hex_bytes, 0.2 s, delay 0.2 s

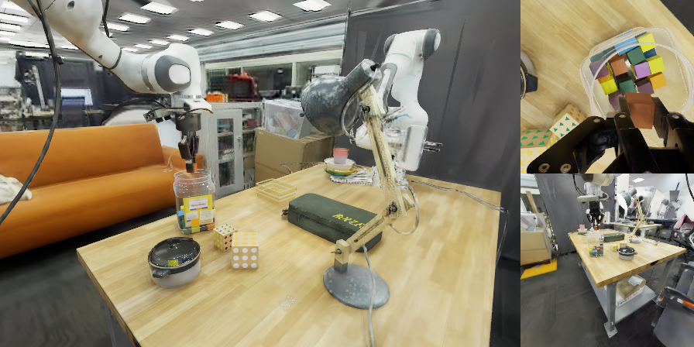R -219 220 793, -2 100 2, 4 -2 100, 26. Camera 440, 0 29 96, 100 -1 0

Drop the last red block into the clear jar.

7FA7FE8C68097FE7FBFFD
